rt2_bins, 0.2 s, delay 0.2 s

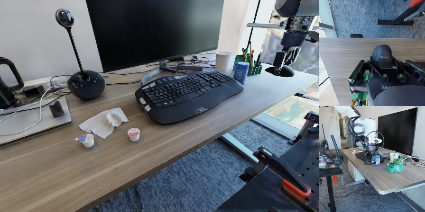R 571 -323 68, -1 1 -100, -7 100 1, 67. Camera 251 451 327, 75 -39 -53, -49 -87 -4

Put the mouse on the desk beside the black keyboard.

0 128 128 129 128 128 128 176
